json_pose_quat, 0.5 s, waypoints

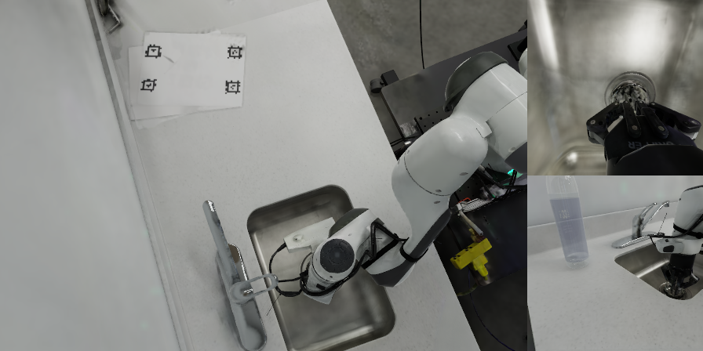R 569 121 -141, -3 -1 -100, -100 0 3, 13. Camera 762 191 1193, -11 -27 -96, -93 38 0
{"arm": {"position": [0.569, 0.121, -0.141], "rotation": [0.011, 0.708, -0.706, -0.007], "gripper": 0.013}}

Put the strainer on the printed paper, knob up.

{"arm": {"position": [0.569, 0.111, 0.052], "rotation": [0.002, 0.709, -0.705, -0.005], "gripper": 0.000}}
